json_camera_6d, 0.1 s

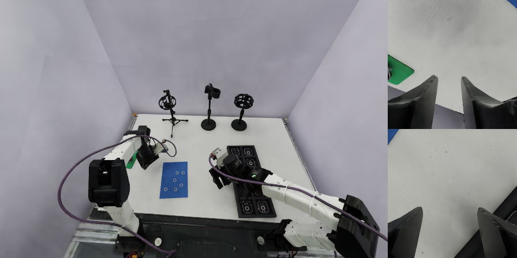R 123 226 748, -42 9 90, 77 -49 41, 63. L -267 199 843, 4 61 79, 57 64 -52, 27. Camera 832, -3 -66 -75
{"right": {"position": [0.123, 0.226, 0.748], "rotation": [-0.480, -0.866, -0.140, 0.770, -0.492, 0.406], "gripper": 0.063}, "left": {"position": [-0.267, 0.199, 0.843], "rotation": [0.820, -0.474, 0.320, 0.571, 0.636, -0.520], "gripper": 0.027}}

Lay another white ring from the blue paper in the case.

{"right": {"position": [0.123, 0.226, 0.748], "rotation": [-0.479, -0.866, -0.141, 0.770, -0.492, 0.406], "gripper": 0.064}, "left": {"position": [-0.198, 0.229, 0.815], "rotation": [0.649, -0.708, 0.276, 0.737, 0.497, -0.458], "gripper": 0.027}}
